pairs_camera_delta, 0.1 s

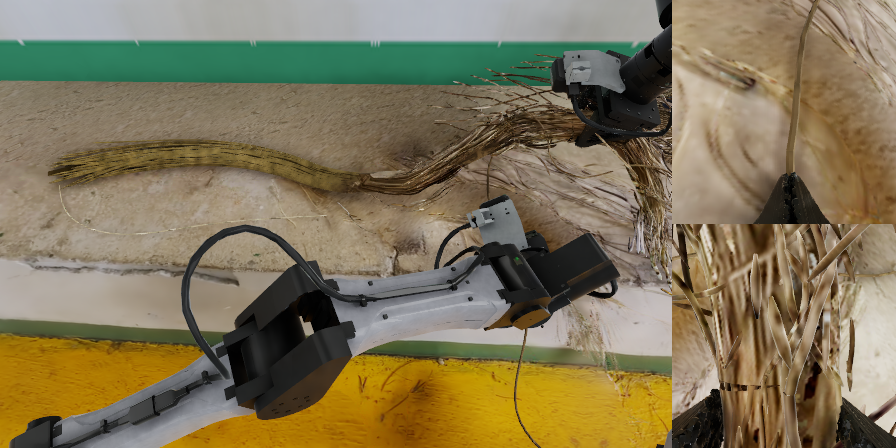R 352 -139 673, -26 39 88, 13 -89 43, 51. L 255 34 720, 18 -31 93, 88 -36 -29, 2. Camera 646, -5 -55 -83

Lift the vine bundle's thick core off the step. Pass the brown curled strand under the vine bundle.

R: position x=+4 y=+14 z=+18 rotation rx=+0.0 ry=+0.9 rz=+0.1 grip=-36 | L: rotation rx=+0.1 ry=+0.0 rz=+0.0 grip=-2
